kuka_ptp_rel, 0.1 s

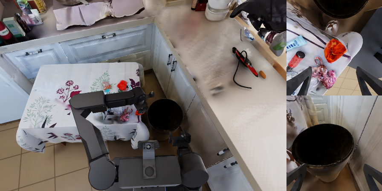R joints 31 6 -5 -133 -7 1 33, 286 -229 -81, 94 2 -35, 3 -100 2, 99. L joints 98 -23 -92 104 98 20 -89, 397 37 93, 0 1 -100, -88 -48 0, 77. Camera -103 35 1054, 52 -2 -85, -3 -100 1

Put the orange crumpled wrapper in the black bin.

R: PTP_REL {A1 -0.06, A2 0.02, A3 -0.02, A4 0.05, A5 -0.02, A6 0.01, A7 0.01}
L: PTP_REL {A1 0.32, A2 -0.08, A3 -0.34, A4 0.00, A5 0.50, A6 -0.16, A7 0.42}
L: GRIP(77.8)
